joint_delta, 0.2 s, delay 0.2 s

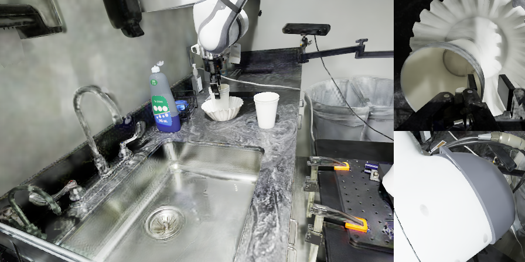R joints -14 22 -13 -115 -10 144 -30, 559 -313 114, 3 -22 -97, -17 96 -23, 30. Camera 280 523 412, 38 -80 -46, -92 -36 -14

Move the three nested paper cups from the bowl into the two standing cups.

R502495500490499509503475
